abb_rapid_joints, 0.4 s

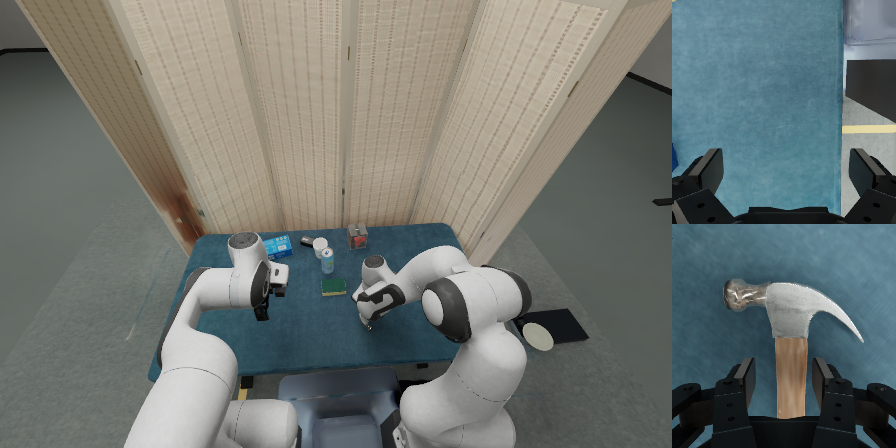R joints -14 16 26 -145 -22 150 -141, 411 -143 33, -11 -9 -99, 77 62 -14, 40. L joints 0 -40 -1 -154 -1 113 46, 328 243 297, -2 0 -100, -100 2 2, 85. Camera -87 42 1128, 68 -3 -73, -4 -100 1
T_ROB_R: MoveAbsJ [-13.8,16.3,26.4,-144.6,-22.3,150.2,-141.4], vmax, fine, tool0;
T_ROB_R: g_MoveTo 40.3;
T_ROB_L: MoveAbsJ [-0.2,-39.8,-1.0,-154.2,-1.0,113.1,45.6], vmax, fine, tool0;
T_ROB_L: g_MoveTo 84.9;

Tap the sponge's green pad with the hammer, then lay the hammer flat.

T_ROB_R: MoveAbsJ [-12.7,18.3,25.0,-144.2,-24.8,152.3,-139.4], vmax, fine, tool0;
T_ROB_R: g_MoveTo 40.5;
